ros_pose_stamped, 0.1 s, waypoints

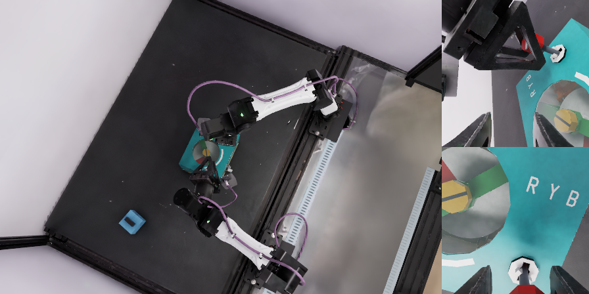R 319 -12 165, 22 6 -97, 34 -94 2, 37. L 309 99 209, 24 -92 -30, -49 15 -86, 27. Camera 192 275 1369, 9 -20 -98, -90 -43 0
right_pose: {position: {x: 0.3192, y: -0.0120, z: 0.1647}, orientation: {x: -0.978, y: -0.175, z: -0.112, w: 0.012}}
right_gripper: {position: 0.0366}
left_pose: {position: {x: 0.3087, y: 0.0995, z: 0.2092}, orientation: {x: 0.281, y: -0.756, z: 0.588, w: 0.059}}
left_gripper: {position: 0.0266}

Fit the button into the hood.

right_pose: {position: {x: 0.3051, y: -0.0204, z: 0.1664}, orientation: {x: -0.982, y: -0.185, z: -0.042, w: 0.006}}
right_gripper: {position: 0.0374}
left_pose: {position: {x: 0.3091, y: 0.0995, z: 0.2088}, orientation: {x: 0.286, y: -0.756, z: 0.586, w: 0.059}}
left_gripper: {position: 0.0263}
